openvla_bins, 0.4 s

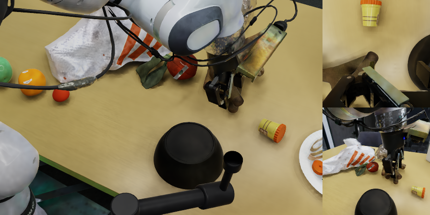R 159 -29 991, 21 62 76, -57 70 -42, 62. Camera 863, 0 -66 -75

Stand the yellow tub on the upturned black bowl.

179 135 120 162 89 180 188
